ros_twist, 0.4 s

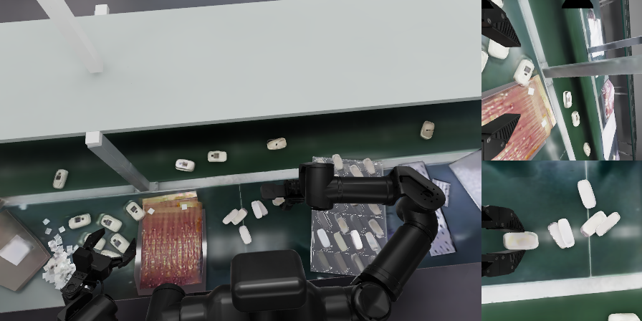R 345 -132 68, 3 14 -99, 100 -3 3, 30. L 271 448 127, 77 -30 -56, -37 -93 -3, 108. Camera 77 42 1265, 35 -2 -94, -9 -100 -1

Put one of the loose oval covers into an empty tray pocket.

right_twist: {linear: {x: 0.027, y: -0.043, z: 0.031}, angular: {x: 0.02, y: 0.01, z: -0.39}}
right_gripper: {position: 0.020}
left_twist: {linear: {x: 0.000, y: 0.000, z: 0.000}, angular: {x: 0.00, y: 0.00, z: 0.00}}
left_gripper: {position: 0.108}
